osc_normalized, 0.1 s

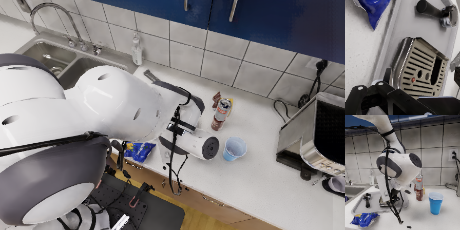R 456 -120 241, 38 58 -72, 54 49 68, 87. Camera 86 -300 1003, 49 21 -84, 39 -92 0

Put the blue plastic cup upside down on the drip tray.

[0.007, -0.063, -0.001, 0.171, 0.045, -0.236, -0.99]
